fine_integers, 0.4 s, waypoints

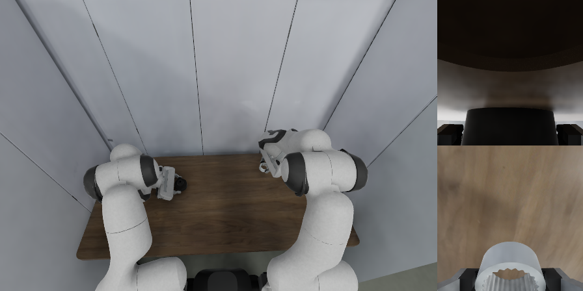R 567 -261 113, -3 40 -92, -97 -23 -7, 50. L 523 230 20, 3 -90 -44, 100 4 -1, 76. Camera -89 35 1067, 65 -3 -76, -4 -100 1
56707,-26087,11330,-22129,17303,3942,4970,52339,23042,2019,14945,15664,-9500,7592

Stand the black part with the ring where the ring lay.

56701,-26086,11362,-22125,17313,3933,3894,52344,22961,2252,15020,15699,-9425,7797
